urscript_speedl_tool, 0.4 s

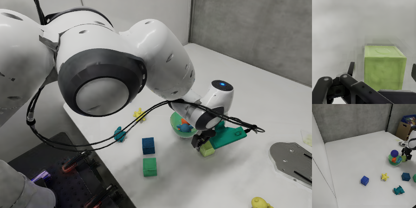R 192 691 455, -1 100 0, -93 -1 -35, 88. Camera 725, -3 68 73, 100 5 0

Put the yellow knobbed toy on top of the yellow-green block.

speedl(in_tool([0.000, -0.001, -0.001, 0.00, 0.00, 0.00]), a=5)
rq_move(1)
